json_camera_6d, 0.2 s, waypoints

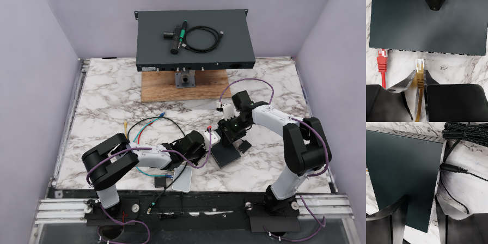R 192 82 1021, -41 39 82, 78 -32 54, 40. L 83 132 1000, 64 -4 77, 56 72 -42, 12. Camera 965, 0 -49 -87
{"right": {"position": [0.192, 0.082, 1.021], "rotation": [-0.473, -0.863, 0.178, 0.782, -0.318, 0.537], "gripper": 0.040}, "left": {"position": [0.083, 0.132, 1.000], "rotation": [0.534, -0.697, -0.479, 0.555, 0.716, -0.423], "gripper": 0.012}}

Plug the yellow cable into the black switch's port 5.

{"right": {"position": [0.192, 0.082, 1.021], "rotation": [-0.473, -0.863, 0.178, 0.782, -0.318, 0.537], "gripper": 0.040}, "left": {"position": [0.087, 0.131, 0.999], "rotation": [0.526, -0.718, -0.457, 0.585, 0.695, -0.419], "gripper": 0.000}}
